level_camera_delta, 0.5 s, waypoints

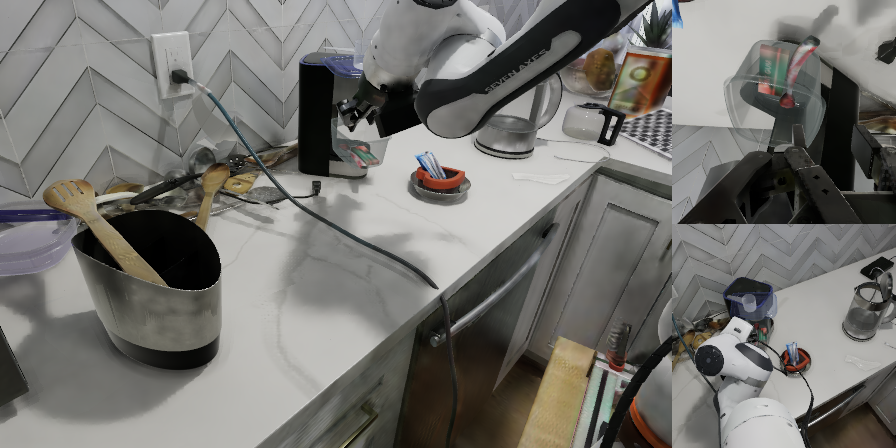R 63 286 850, -18 74 65, -86 20 -46, 39. Camera 455, 3 52 85, 100 -5 0

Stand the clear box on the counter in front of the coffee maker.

R480499523507503508501
